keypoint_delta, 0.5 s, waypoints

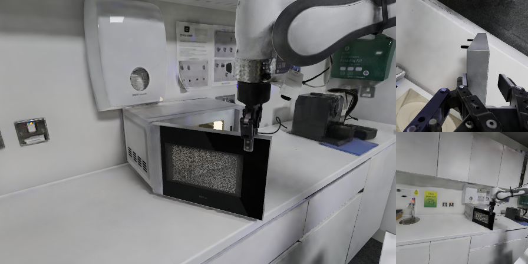R 136 206 559, 6 98 17, -40 18 -90, 48. Camera 442, 0 30 95, 100 0 0

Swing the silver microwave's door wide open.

R467499436525502486492501494
